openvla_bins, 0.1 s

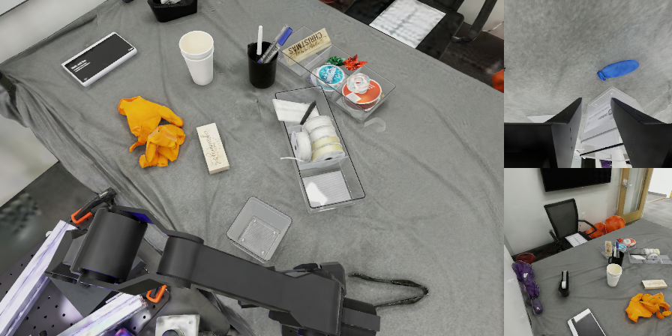R 65 206 635, -3 4 100, -100 7 -3, 35. Camera 725, 0 -46 -89

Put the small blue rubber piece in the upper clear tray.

131 132 139 128 127 126 86
